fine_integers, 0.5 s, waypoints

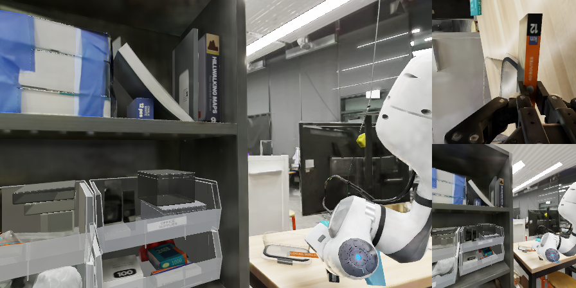R 497 -220 108, 56 -74 -38, -23 30 -93, 15. Camera 91 557 449, 78 -63 2, -63 -78 -1
49731,-21996,10783,-7581,22221,-14989,1520

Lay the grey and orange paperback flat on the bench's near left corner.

50592,-22345,5227,-7755,22031,-14826,13
